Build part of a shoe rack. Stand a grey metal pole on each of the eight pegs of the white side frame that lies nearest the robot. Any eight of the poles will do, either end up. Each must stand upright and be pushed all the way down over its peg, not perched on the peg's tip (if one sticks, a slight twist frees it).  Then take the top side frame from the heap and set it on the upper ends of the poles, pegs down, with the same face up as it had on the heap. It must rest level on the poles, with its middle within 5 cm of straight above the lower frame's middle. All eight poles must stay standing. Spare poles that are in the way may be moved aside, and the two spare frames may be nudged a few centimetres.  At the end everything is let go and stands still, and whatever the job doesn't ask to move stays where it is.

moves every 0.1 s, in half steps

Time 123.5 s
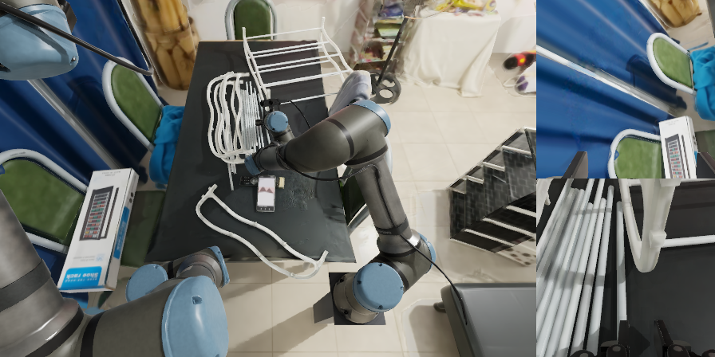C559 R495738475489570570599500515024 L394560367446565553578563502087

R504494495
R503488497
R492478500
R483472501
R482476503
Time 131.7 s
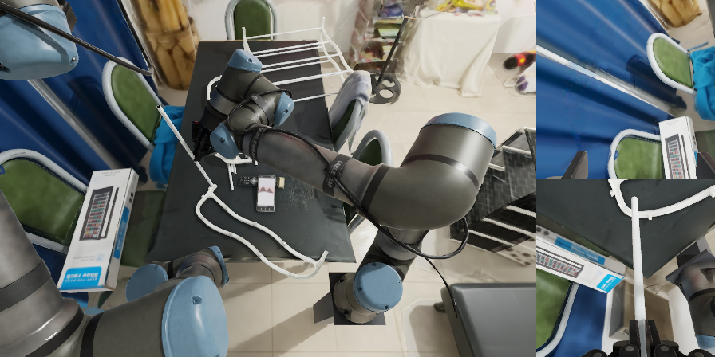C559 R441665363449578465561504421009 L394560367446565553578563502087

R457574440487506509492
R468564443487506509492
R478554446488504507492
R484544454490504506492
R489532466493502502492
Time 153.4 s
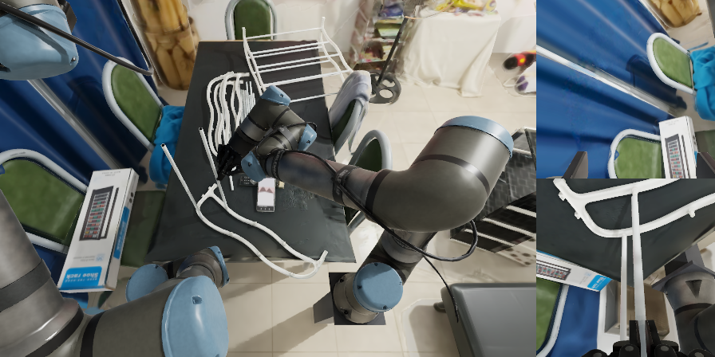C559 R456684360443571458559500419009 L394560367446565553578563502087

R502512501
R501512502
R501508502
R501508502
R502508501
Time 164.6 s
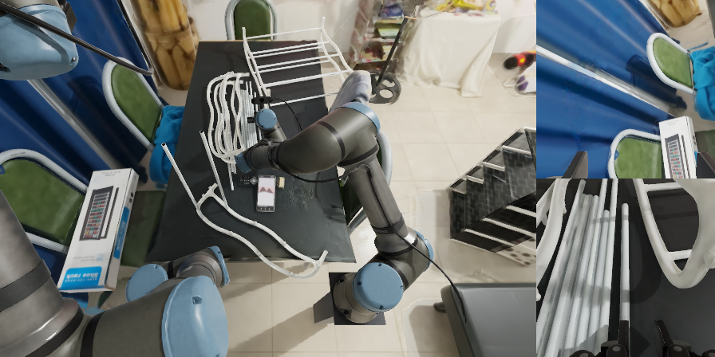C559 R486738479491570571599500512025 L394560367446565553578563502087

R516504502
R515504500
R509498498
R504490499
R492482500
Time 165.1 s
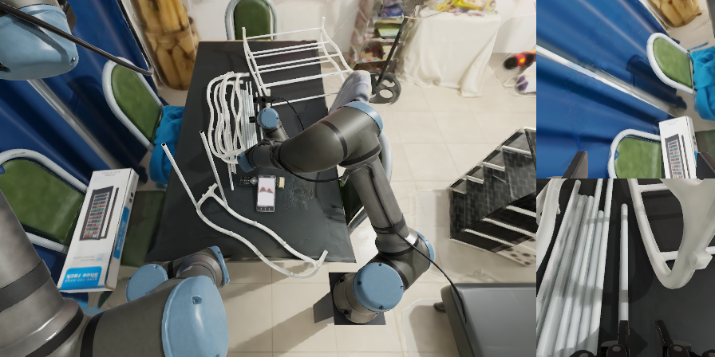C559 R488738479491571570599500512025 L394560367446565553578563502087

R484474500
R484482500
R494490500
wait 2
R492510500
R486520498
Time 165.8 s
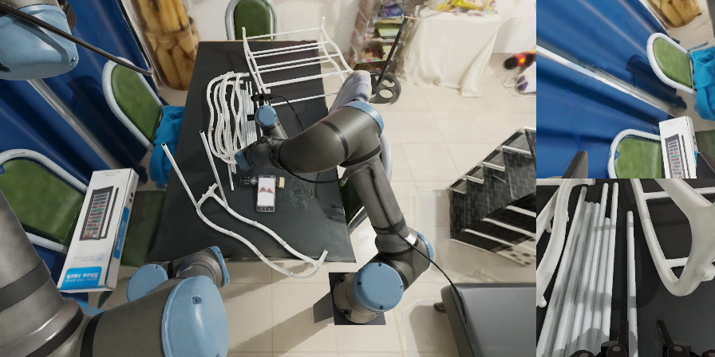C559 R486735479491571570599500512025 L394560367446565553578563502087

R488520499
R496526499
R500528500
R500532500
R500524500
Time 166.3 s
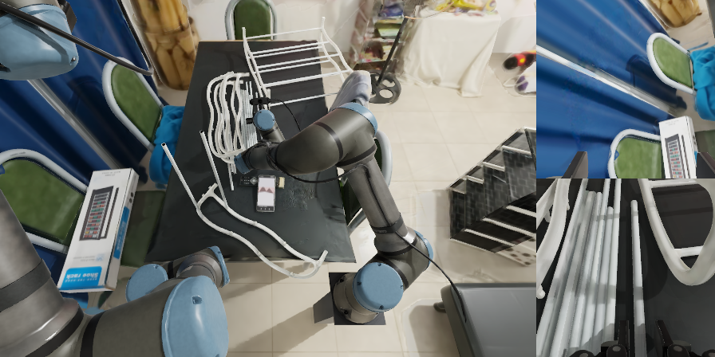C559 R484740478491571570599500512025 L394560367446565553578563502087

R500516500
R501510498
R501506498500500500476
R501506498500500500476
R501506498500500500478
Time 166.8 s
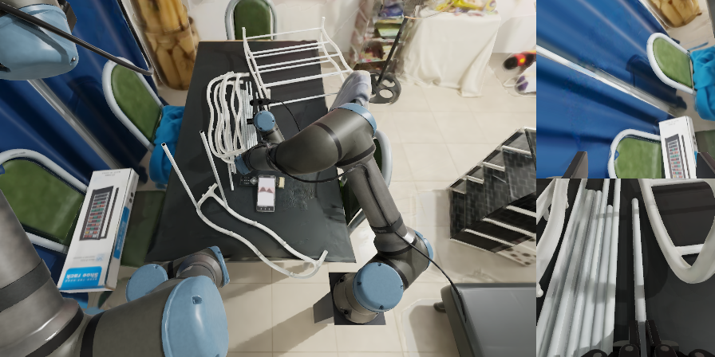C559 R484741479491570571599500512009 L394560367446565553578563502087

R501508498500500500492
R501506498500500500492
R501506498498500499492
R501506498
R501506498
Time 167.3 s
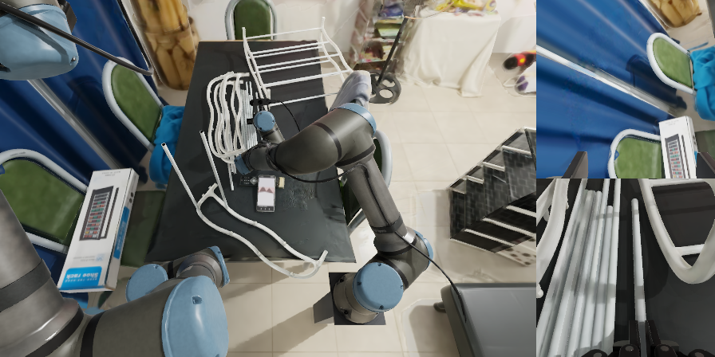C559 R484741479491570571599500512009 L394560367446565553578563502087

R501506498
R501506498
R494488486
R486468475496500499492
R482440453486500498492
R487420442478500498492
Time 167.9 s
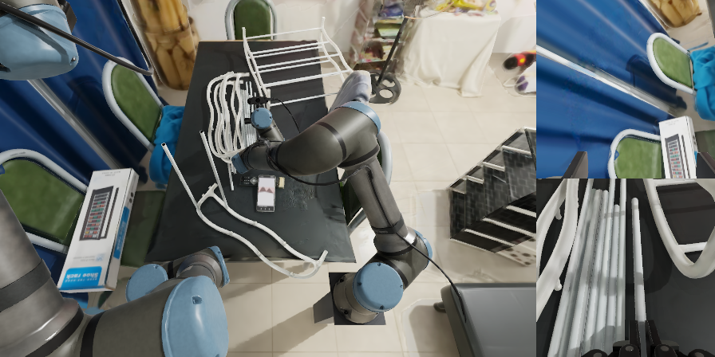C559 R482735473492574567599500512009 L394560367446565553578563502087

R496408426469500498492
R505404423469500498492
R508400421468500497492
R510400420468500497492
R508398421468500497492
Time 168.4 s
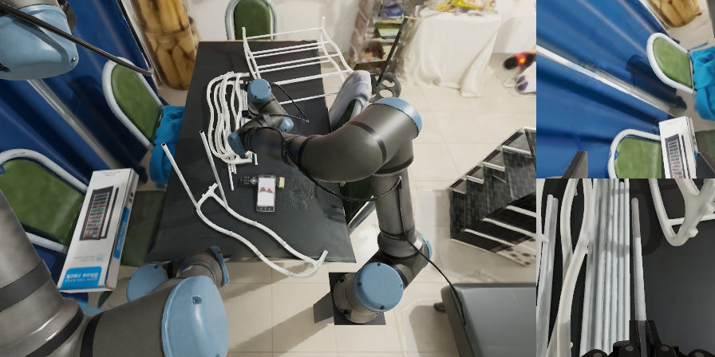C559 R484714455494589545599500512009 L394560367446565553578563502087

R510398420468500497492
R513398423468508497492
R520398422468514497492
R525404428469524500492
R528410431471528500492
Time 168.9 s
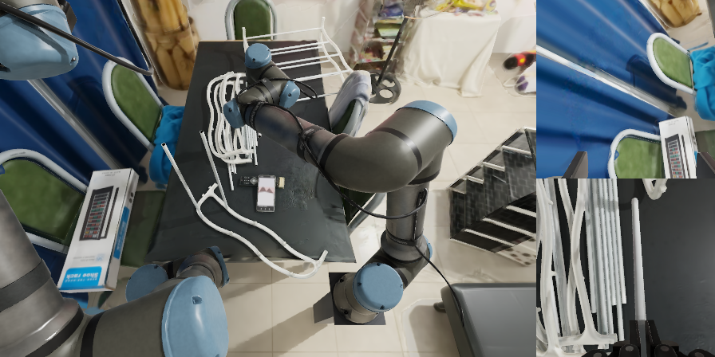C559 R488693437500598521600500502009 L394560367446565553578563502087

R531418440472534503492
R533420443474536503492
R534426447476536506492
R534426447477536506492
R533430451479536507492
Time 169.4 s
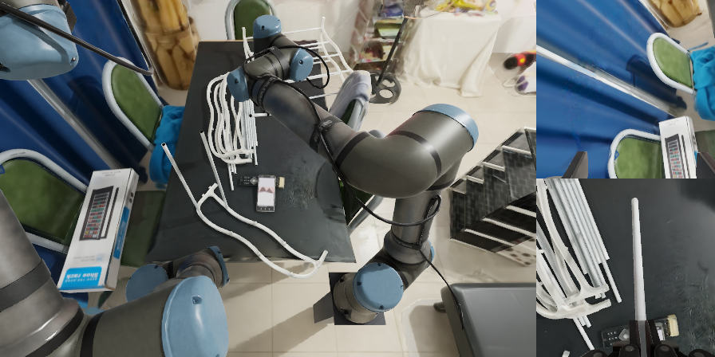C559 R494678426500600502597500477009 L394560367446565553578563502087

R531430450479536507492
R531432450479536509492
R531430450480536511492
R531428449480536513492
R530424446480534513492
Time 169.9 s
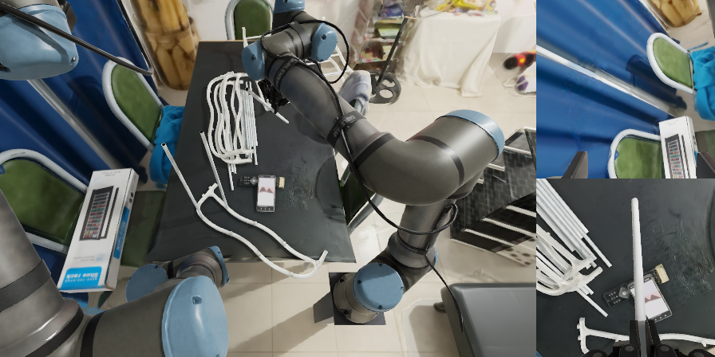C559 R502661413490598485585500448009 L394560367446565553578563502087

R529418440479532515492
R528414437479530517492
R524406430476524520492
R521402427475518522492
R512434449485508517492
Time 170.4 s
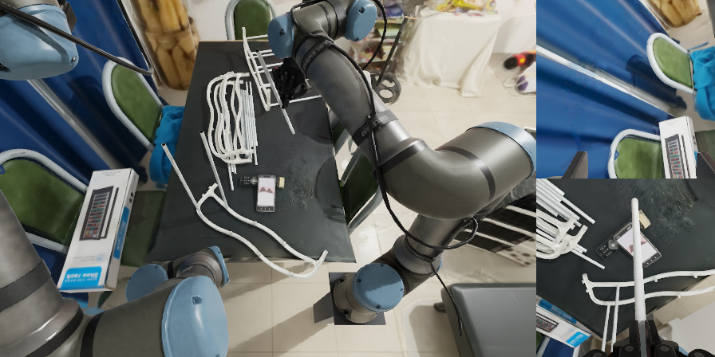C559 R507643399474592471574500433009 L394560367446565553578563502087

R506470479494504507492
hold
hold
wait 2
R494502500
R480512496501502502492
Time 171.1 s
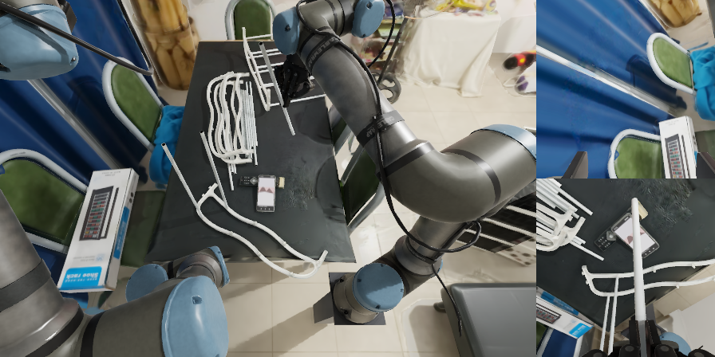C559 R507640396471591470573500431009 L394560367446565553578563502087

R458526488501504504492
R436540476500508506492
R419548465500508508492
R407558453497510510492
R401564439497510512492
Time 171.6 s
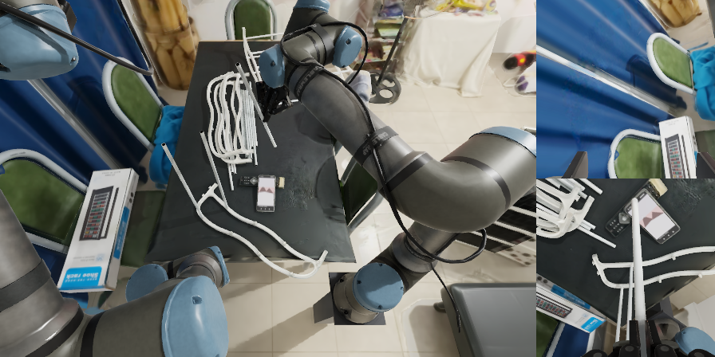C559 R490651389464589471569504427009 L394560367446565553578563502087

R399570424494512513492
R403572408492512514492
R411572396490510514492
R421570384487508515492
R433568375487508515492
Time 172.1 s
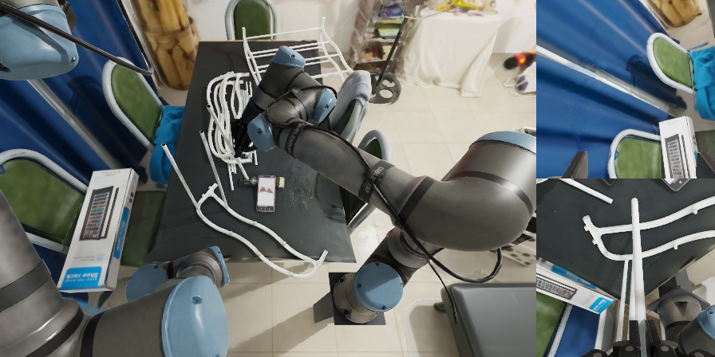C559 R471666370454583469562506422009 L394560367446565553578563502087

R449564371485506515492
R465556374487504511492
R479548384485502510492
R490540395485502508492
R498532412488502507492
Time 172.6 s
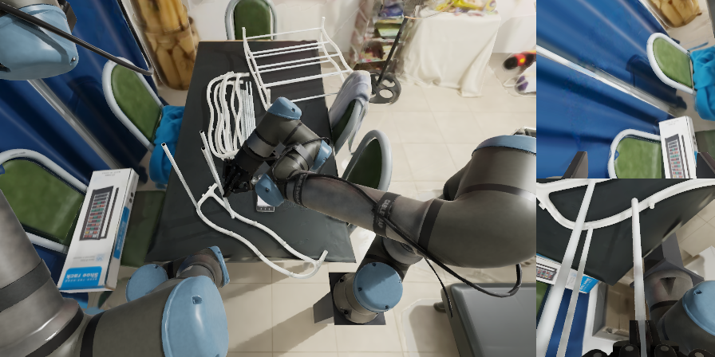C559 R463680341445574461559502419009 L394560367446565553578563502087

R501524432490502506492
R501514459495500503492
R501504482
R501498496
hold
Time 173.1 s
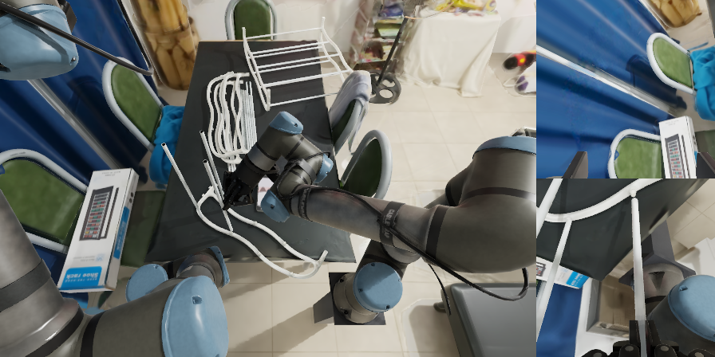C559 R463682334444572459559500419009 L394560367446565553578563502087

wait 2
R501504502
R502508507
R500510506
R501508502
R497510497
R495512495
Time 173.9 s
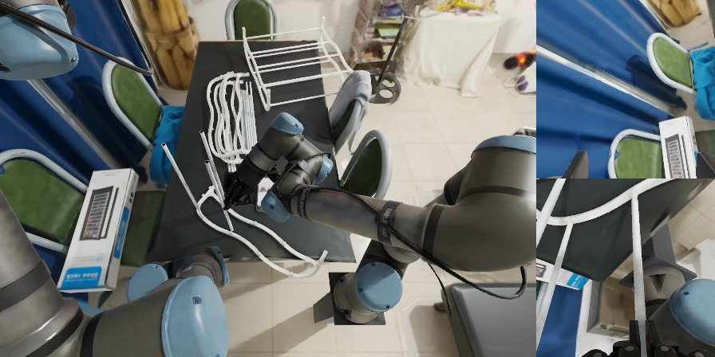C559 R463684334443571459559500419009 L394560367446565553578563502087

R493512496
R497510497
R498508499
R500510500
R502510501
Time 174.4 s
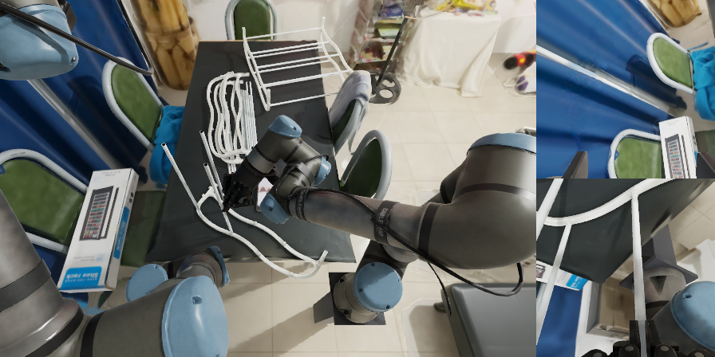C559 R463686334443571459559500419009 L394560367446565553578563502087

R504512501
R503510503
R501508502
R500506500
R500506500
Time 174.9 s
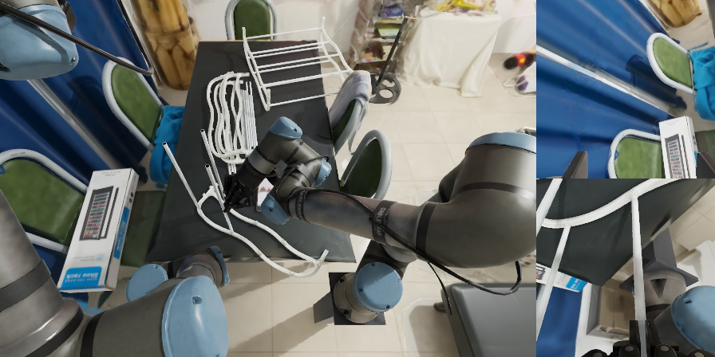C559 R463687334443572459559500419009 L394560367446565553578563502087

R500508500
R500508500
R500508500
R500506500
R500506500
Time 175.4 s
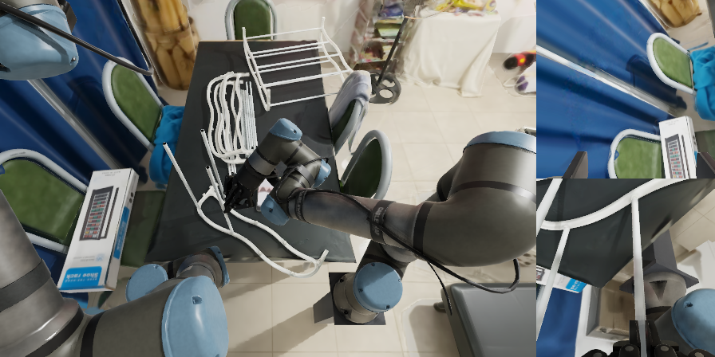C559 R463689334443572459559500419009 L394560367446565553578563502087

R500506500
R500508500
R500508500
R500508500
R500508500
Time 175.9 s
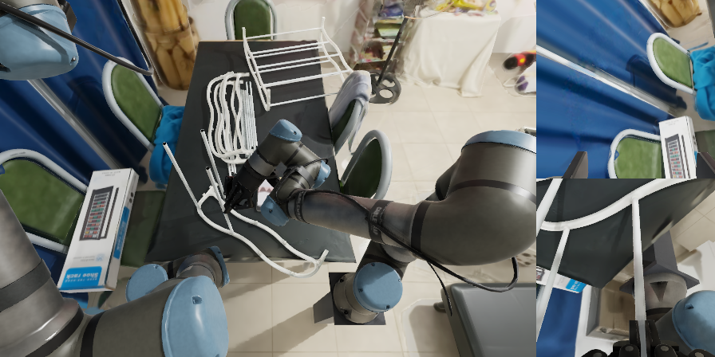C559 R463689334443571459559501419009 L394560367446565553578563502087

R500508500
R502508501
R500500500500500500492
hold
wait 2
R500500500500500500516
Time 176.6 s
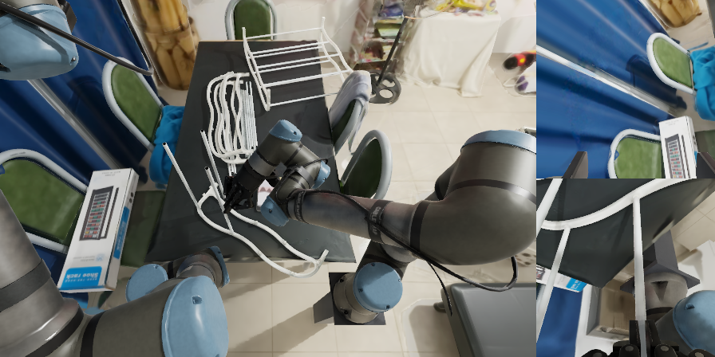C559 R463689334443571459559501419009 L394560367446565553578563502087

R500500500500500500516
R500500500500500500516
R500500500500500500505
hold
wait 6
R517478513
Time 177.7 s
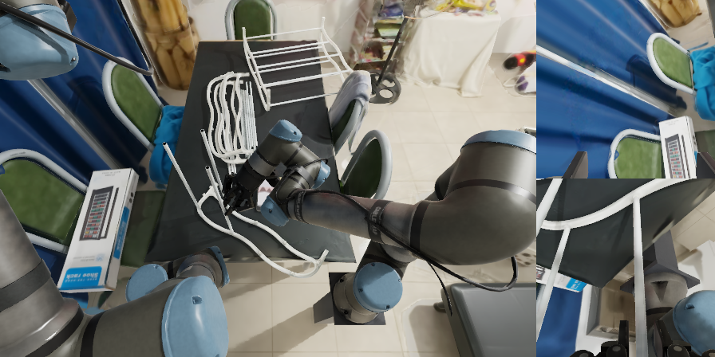C559 R463689334443571459559501419025 L394560367446565553578563502087

R537456525
R548436536
R548436534
R529458523
R512480510
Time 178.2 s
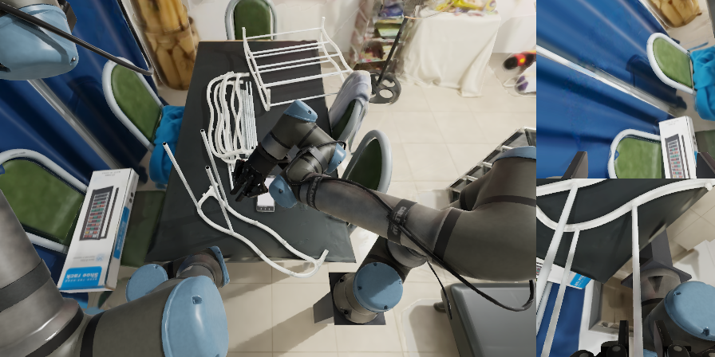C559 R472678341443571459559501419025 L394560367446565553578563502087

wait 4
R498502506502500501500
R493508523508498500500
R484518549520494502500
R476528578531492502500
R470538606539490503500
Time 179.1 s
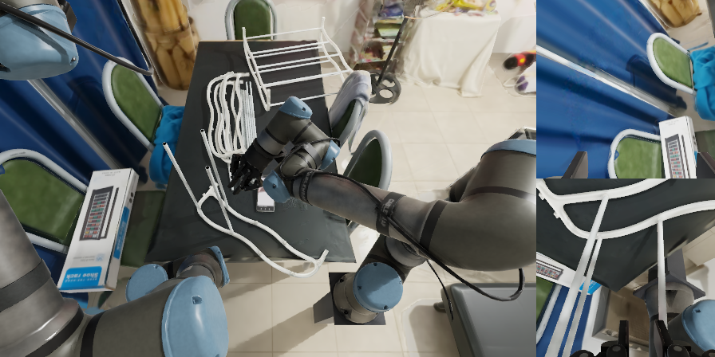C559 R468682350443575467562512423025 L394560367446565553578563502087

R467546630548486501500
R467554653554484499500
R469560670559480496500
R472568687562480493500
R477572699567478490500
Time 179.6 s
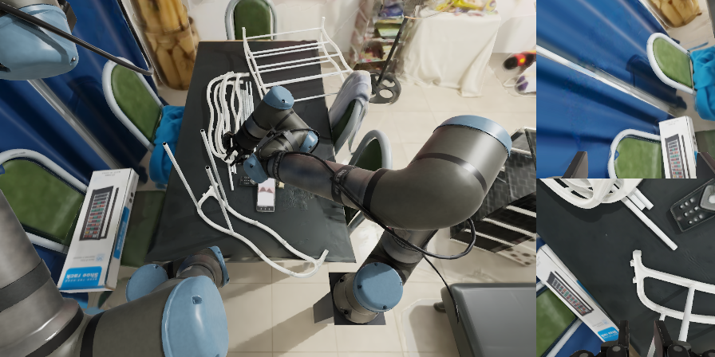C559 R461695387448585495573541445025 L394560367446565553578563502087

R487576708569478484500
R496576713568476480500
R506578714566476473500
R518578709563478470500
R529578699560480465500
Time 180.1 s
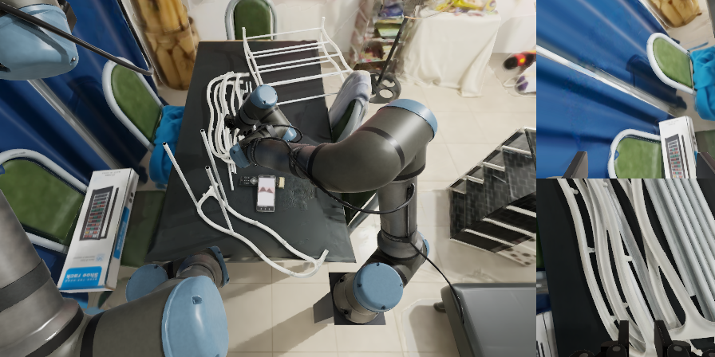C559 R461712435462586533588545484025 L394560367446565553578563502087

R541576686556482464500
R547574671551484460500
R554570655544486461500
R556564634538490461500
R557556614533492466500
